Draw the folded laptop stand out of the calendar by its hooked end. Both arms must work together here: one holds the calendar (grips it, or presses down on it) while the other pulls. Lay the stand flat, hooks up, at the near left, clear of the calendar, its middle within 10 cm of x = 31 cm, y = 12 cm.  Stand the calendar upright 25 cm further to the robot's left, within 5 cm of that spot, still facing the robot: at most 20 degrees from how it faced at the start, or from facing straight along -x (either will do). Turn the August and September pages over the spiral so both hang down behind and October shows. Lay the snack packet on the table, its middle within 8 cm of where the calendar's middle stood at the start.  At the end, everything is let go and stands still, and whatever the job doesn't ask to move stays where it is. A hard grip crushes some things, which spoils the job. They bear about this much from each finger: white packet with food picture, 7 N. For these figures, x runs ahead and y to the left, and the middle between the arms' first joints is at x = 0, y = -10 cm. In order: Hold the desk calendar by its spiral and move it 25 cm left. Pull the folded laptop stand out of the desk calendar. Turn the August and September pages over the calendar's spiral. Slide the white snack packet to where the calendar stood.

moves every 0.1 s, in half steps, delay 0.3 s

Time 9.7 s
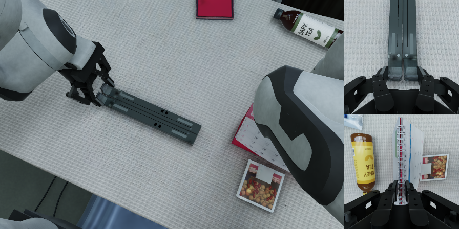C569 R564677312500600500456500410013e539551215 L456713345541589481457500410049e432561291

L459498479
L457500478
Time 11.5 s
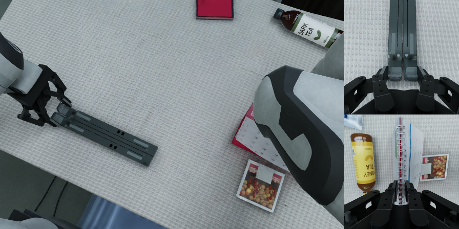C569 R564677312500600500456500410013e539551215 L430715332541589481457500410049e423558287

R468472513 L500500500498500501536
R447474523 L500498500499500498536
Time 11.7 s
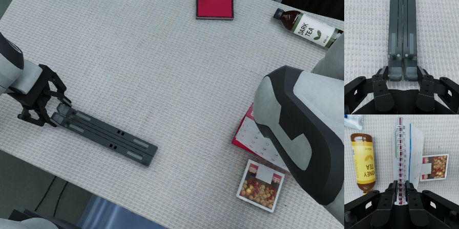C569 R564677312500600500456500410013e539551215 L430715332541589481457500410049e423558287

R438486522 L498498501500500500529
R437500525 L498498501500500500521
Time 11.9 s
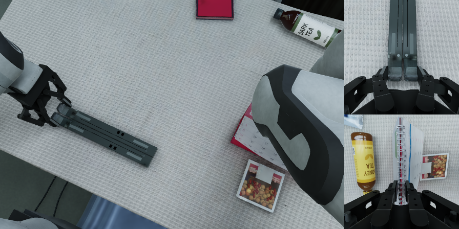C569 R562676313500600500456500410013e538551215 L430715332541589480456500410053e423558287

R439500526 L494484505500500500512
R441498530 L485470507
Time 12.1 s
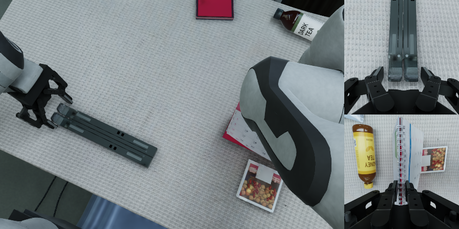C569 R556674315500600500456500410013e537551215 L430715332541589480456500410069e423558287

R437500527 L481458507
R462500518 L487474501
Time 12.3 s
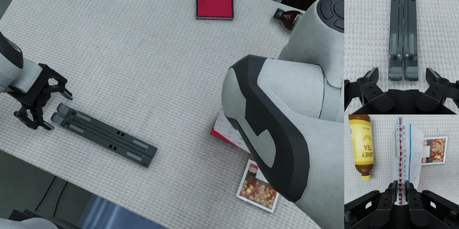C569 R549674318499600500456500410013e537551216 L429714332541589480456500410083e423558287

R464498517 L489478501
R456496520 L488472503
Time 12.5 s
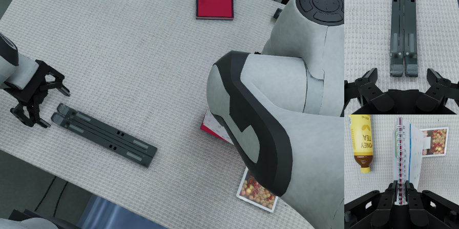C569 R542674321499600500456500410013e536551218 L428711333541589480456500410085e422557284

R432498529 L482458508
R457500518 L488470503
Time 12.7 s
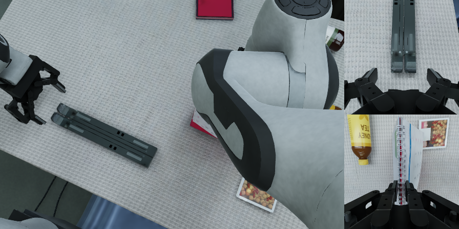C569 R538674323499600500456500410013e536552220 L427708333541589480456500410085e421555282

R468500517 L487478500
R457498522 L486474502
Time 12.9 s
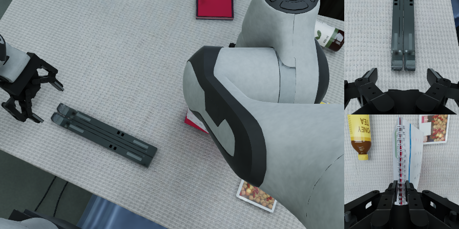C569 R532674325499600500456500410013e536552222 L425705334541589480456500410085e420555279

R430498530 L482458508
R456498518 L488470503
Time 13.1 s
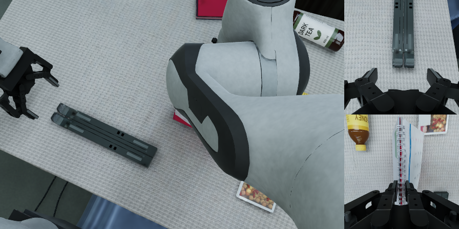C569 R527674327499600500456500410013e535553224 L424702335541589480456500410085e419553276

R476500515 L497492497
R474500516 L500504496
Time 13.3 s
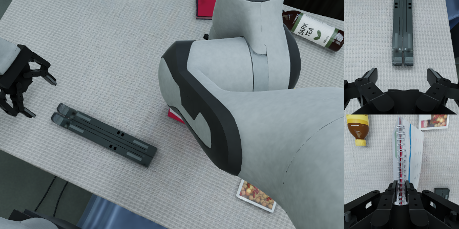C569 R521674330499600500456500410013e535554226 L422699336541589480456500410085e418553275

R458500519
R467500513
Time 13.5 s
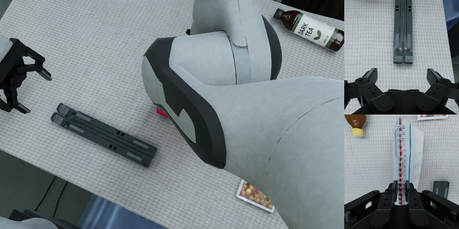C569 R517674331499600500456500410013e534555229 L421697336541589480456500410085e418552272

R483500510
R492500506
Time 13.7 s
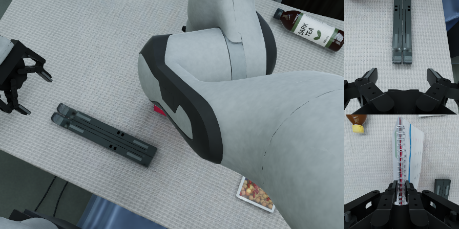C569 R513675333499600500456500410013e534555230 L421697336541589480456500410085e418552272

R489504505
R493504503
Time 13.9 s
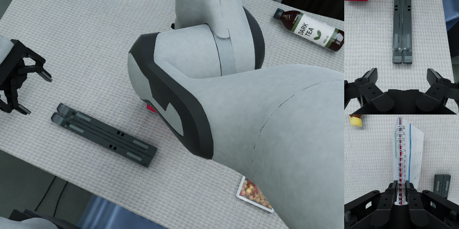C569 R510675334499600500456500410013e534556232 L421697336541589480456500410085e418552272

R492506506
R490508507
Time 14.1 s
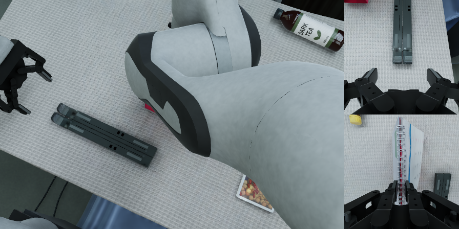C569 R509675335499600500456500410013e534557233 L421697336541589480456500410085e418552272

R490508507
R492508506
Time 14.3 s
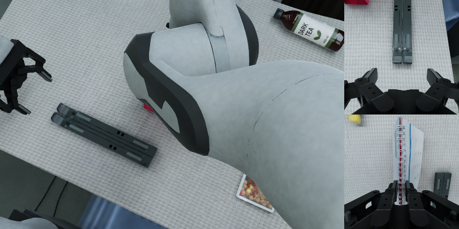C569 R508676335499600500456499410013e534557234 L421697336541589480456500410085e418552272

R495502504
R497500503
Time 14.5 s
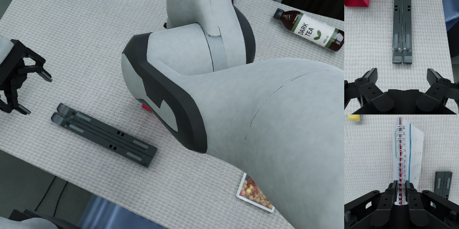C569 R507677336499600500456499410013e534557235 L421697336541589480456500410085e418552272

R497500503
R497502503
